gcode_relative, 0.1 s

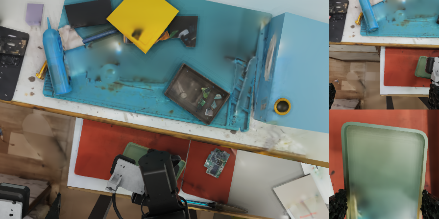R 287 22 67, 8 26 -96, 99 -14 4, 72. L 276 202 307, 48 2 -87, 3 -100 -1, 94. Camera 537 23 852, -15 -1 -99, 20 -98 -2

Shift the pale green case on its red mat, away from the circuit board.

T1 G91 G1 X-0.4 Y2.2 Z-9.2 A-0.3 B0.3 C1.1 S67.2
